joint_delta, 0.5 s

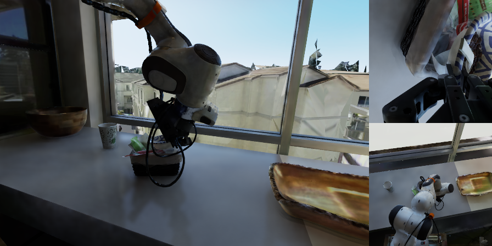R joints 5 3 -33 -136 56 131 -43, 506 -130 122, 37 49 -79, 33 73 60, 11. Camera -4 -470 333, 84 50 -22, 51 -86 2

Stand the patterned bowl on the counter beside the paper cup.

R459499473544510345511501
